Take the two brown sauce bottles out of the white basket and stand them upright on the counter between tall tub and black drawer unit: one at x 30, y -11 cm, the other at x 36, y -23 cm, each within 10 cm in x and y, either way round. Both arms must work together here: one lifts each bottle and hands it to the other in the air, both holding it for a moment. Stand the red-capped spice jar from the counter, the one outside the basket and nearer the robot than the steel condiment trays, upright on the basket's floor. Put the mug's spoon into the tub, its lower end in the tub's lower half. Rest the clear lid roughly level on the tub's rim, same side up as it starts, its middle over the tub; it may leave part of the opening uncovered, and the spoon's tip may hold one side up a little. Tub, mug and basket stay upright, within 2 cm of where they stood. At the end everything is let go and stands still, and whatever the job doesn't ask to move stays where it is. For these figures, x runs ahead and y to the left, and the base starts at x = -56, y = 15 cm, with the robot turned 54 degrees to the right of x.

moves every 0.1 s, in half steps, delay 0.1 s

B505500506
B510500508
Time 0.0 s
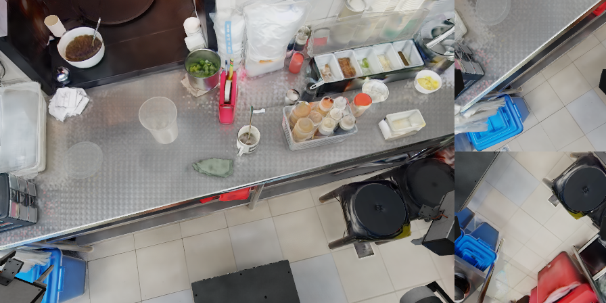C569 R627702276501600497560502580082e703664260 L388685257496586551590525465082e349697231 E500537

B515500510
B518500512
B519500513
B519500513
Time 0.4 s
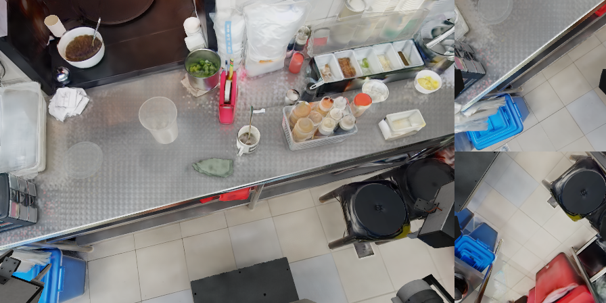C569 R624702281501600497559502581082e701664266 L386685258496586551591525466082e348697231 E500537

B519500513
B519500513
B519500513
B519500513
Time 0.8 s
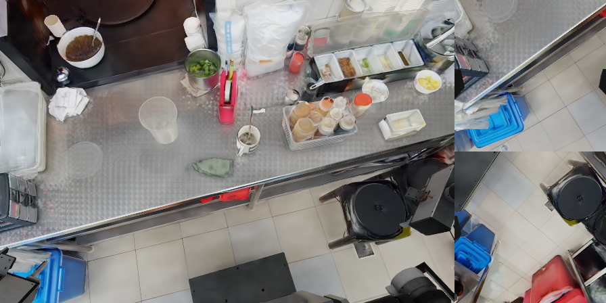C569 R621702288501600497557502582082e698664275 L383685259494586551592525469082e346697232 E500537

B519500513
B519500513
B519500513
B519500513
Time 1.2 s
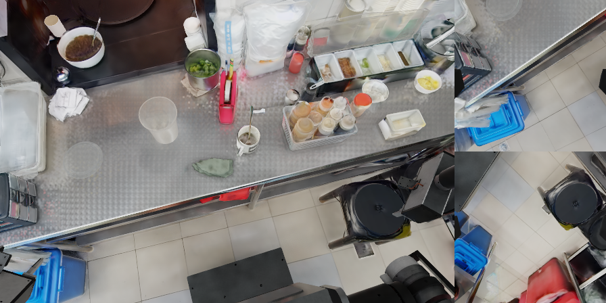C569 R617702295501600497555502584082e695664284 L380685261493586551592525471082e344697232 E500537

B519500513
B519500513
B519501513
B519501513
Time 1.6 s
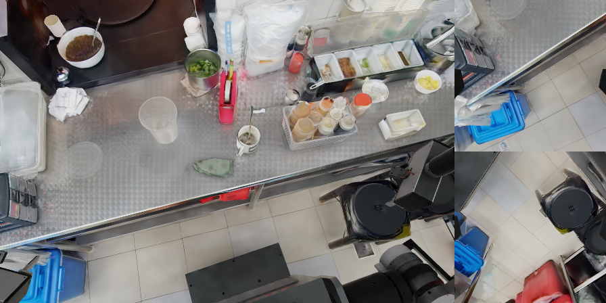C569 R614702302501600497553502585082e692664292 L378685262492586550593525473082e342697232 E500537

B519501513
B520501513
B520501513
B520501513
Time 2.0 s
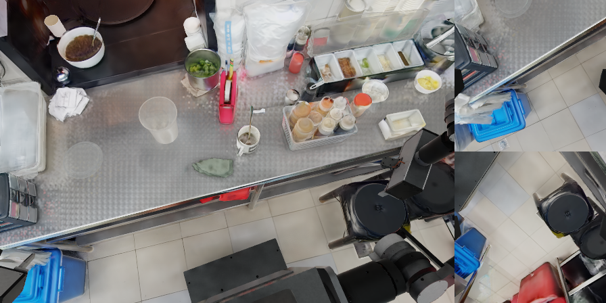C569 R610702309501600497550502586082e688664301 L375685263490586550594525476082e340697232 E500537

B515501510
B509501506
hold
hold
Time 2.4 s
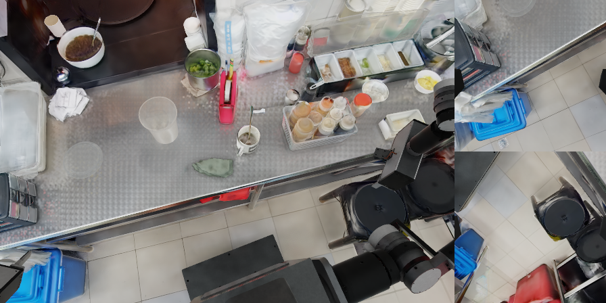C569 R607702314501600497549502587082e685664308 L372685264490586550594525477082e338697233 E500537

hold
hold
L508500514499498491500e502502505
L527498553498488470500e509512521
L544498601495474445500e518522537
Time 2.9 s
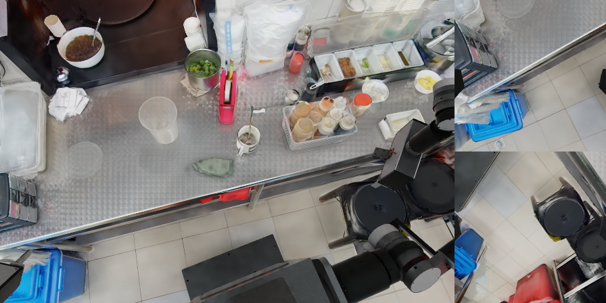C569 R607702315501600497549502587082e685664308 L374684266494586550596518480082e339698234 E500537

L548502646491462431500e525532548
L540514675487450427500e530538552
L523532686483444432500e533540550
L505550677482444446500e533538544
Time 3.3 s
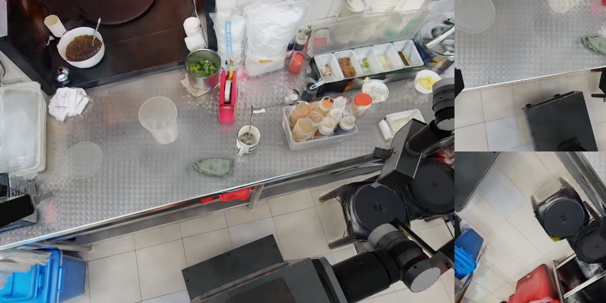C569 R606702315501600497549502587082e685664308 L382685300523584548593467514082e344704243 E500537

L494556643484454462500e526532533
L492542585489472479500e516522519
L496518528495490492500e506510507
L500504504
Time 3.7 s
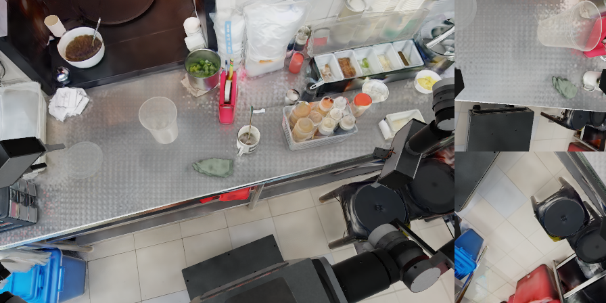C569 R606702315501600497549502587082e685664308 L381694325530583548574448542082e348710249 E500537

hold
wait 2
R488496508499498502500e495496507
R458488532497496509500e480488520
R420480562494492517500e459480540
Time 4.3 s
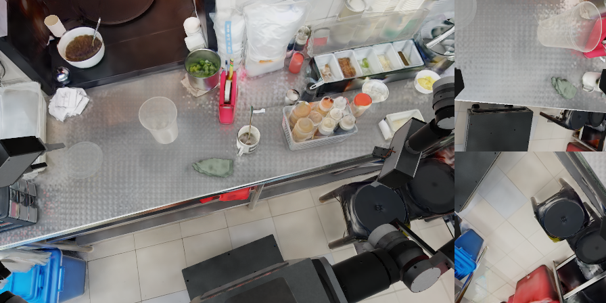C569 R604701316499600497548503588082e683663310 L381694326531582548574448543082e349710249 E500537

R385476592494490523500e439478561
R359480616492490527500e421482575
R345492632493488530500e407492585
R337508642495490530500e400506587
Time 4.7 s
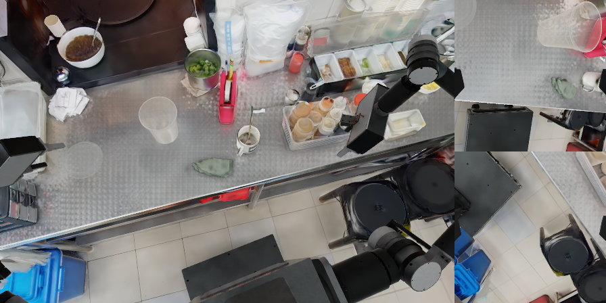C569 R578696339480598492539515591082e670660323 L381694326531582548574448543082e349710250 E500537

R341526642496492528500e397520583
R355540632499494525500e403530573
R379546613499496519500e414534560
R409542584500498513500e431530543
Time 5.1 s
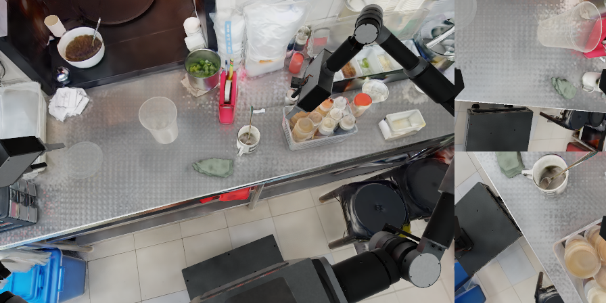C569 R545702369460591490530523593082e650664339 L381694326531582548574448543082e349710249 E500537

R449530547501500509500e461520524
R482514515e488510508
R497504503
hold
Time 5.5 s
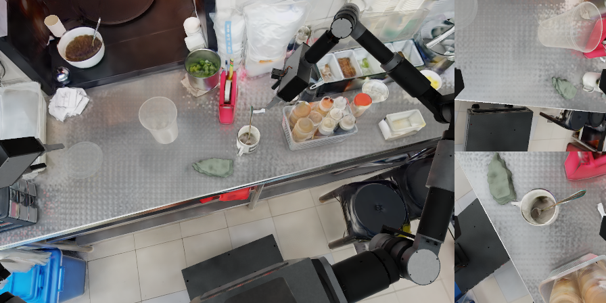C569 R534707378455589490527524593082e641668344 L381694325530582548574448543082e348710249 E500537

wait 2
R497510503496500500500e492506505
R490538515481498506500e481528516
R480574531465496513500e468556529
R477608545458500516500e458580533
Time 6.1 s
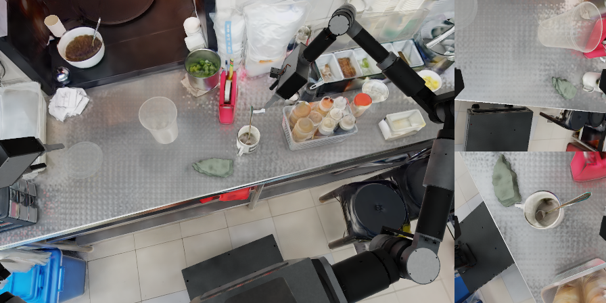C569 R533712380452586481525534591082e639673346 L381694325530582548574448543082e348710249 E500537

R478630554456504522500e456598533
R486638555459508523500e459604525
R496636550464512521500e463600518
R502614539475510516500e471582510
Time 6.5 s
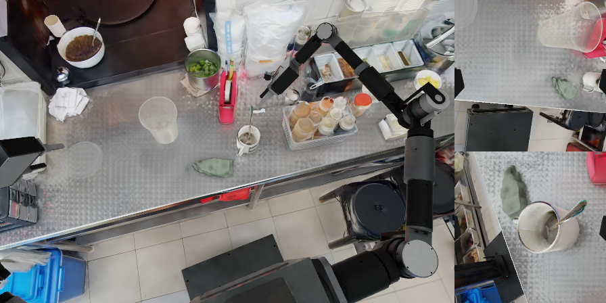C569 R529738392438567459519563575082e631691352 L381694325530582548574448543082e348710249 E500537

R502574522486508510500e482550504
R500528506494504504500e496520500
R502506501
hold
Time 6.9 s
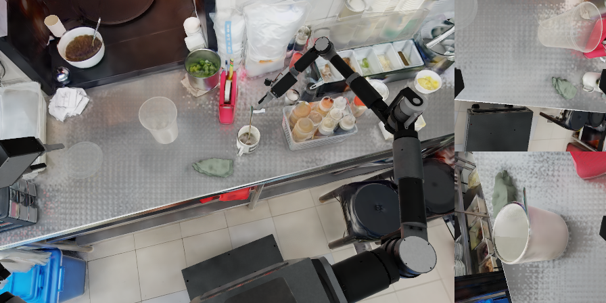C569 R530751395432559456518571568082e627701353 L381694325530582548574448543082e348710249 E500537

hold
hold
R488502498501500498460
R481504495501500498460
R485504494500500500474
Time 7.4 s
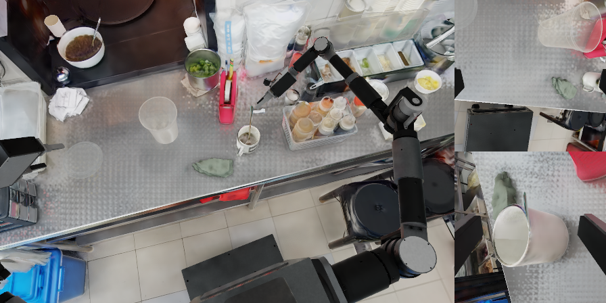C569 R529751395432559456518571568051e627701353 L381694325530582548574448543082e348710249 E500537

R488508493500500500484
R488510493500500500495
R489510494
R490510492
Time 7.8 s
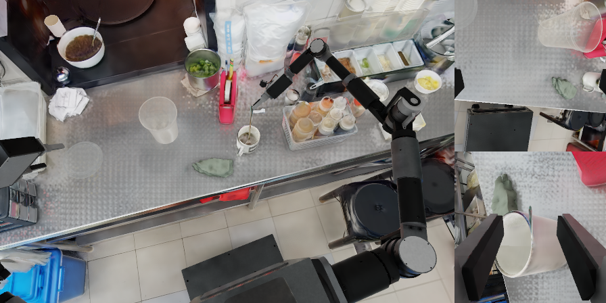C569 R526752394432559457518571568031e626702353 L381694325530582548574448543082e348710249 E500537

R490508492
R493508495
R493508495
R493506495
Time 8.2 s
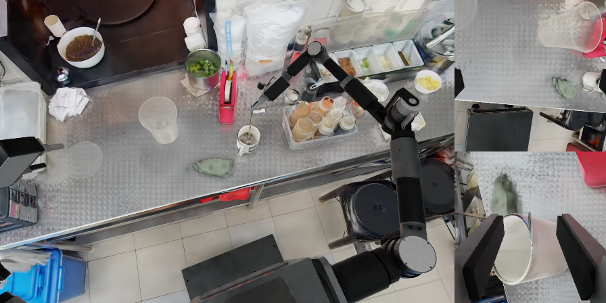C569 R524754393432559457518571568030e626703353 L381694325530582548574448543082e348710249 E500537

R493506495
R495506496
R495504496
R495504496
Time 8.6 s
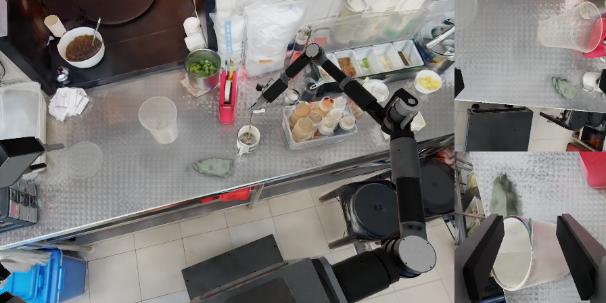C569 R522755392432559457518571568030e625703354 L381694325530582548574448543082e348710249 E500537

R499502497500500500469
R500500500500500500469
hold
hold
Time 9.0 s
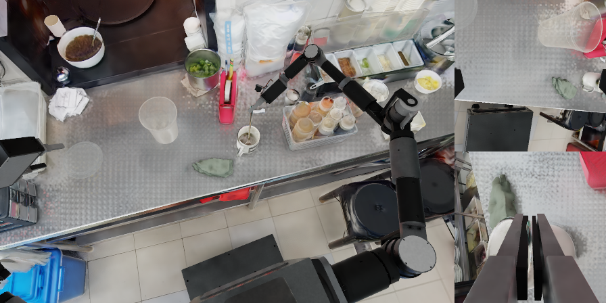C569 R522755392432559457518571568002e625703354 L381694325530582548574448543082e348710249 E500537

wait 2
R500488500
R500476500
R502486501
hold
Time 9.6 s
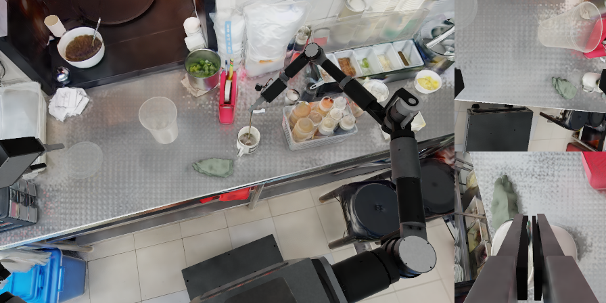C569 R522754392432559457519571568002e625702354 L381694325530582548574448543082e348710249 E500537

hold
hold
R490460503506496500499e491480501
R472362507524486505499e480430503
R457258501546478509499e474378497
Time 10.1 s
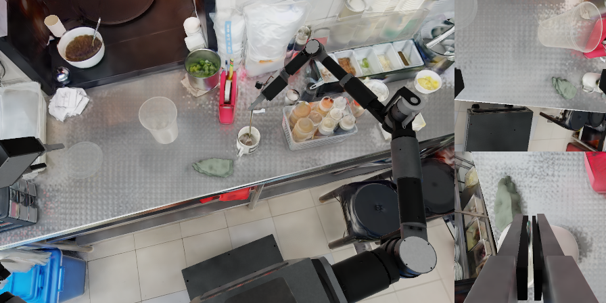C569 R521746392433561457517568572002e624697353 L381694325530582548574448543082e348710249 E500537

R459210485557478508499e474352484
R472234466551482506499e480362473
R487326467535488504499e488408476
R493430485515494501499e495464490
